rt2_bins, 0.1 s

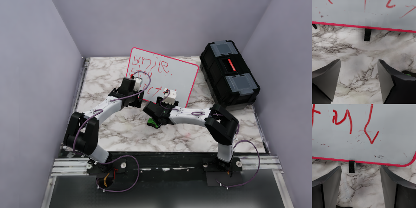R 311 -26 81, 83 -25 -49, -30 -95 -1, 64. L 349 162 82, 58 -23 -78, -33 -94 4, 65. Camera -163 42 954, 49 0 -87, -1 -100 0

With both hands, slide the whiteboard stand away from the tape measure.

0 128 132 125 127 128 126 89 131 126 125 130 131 127 78
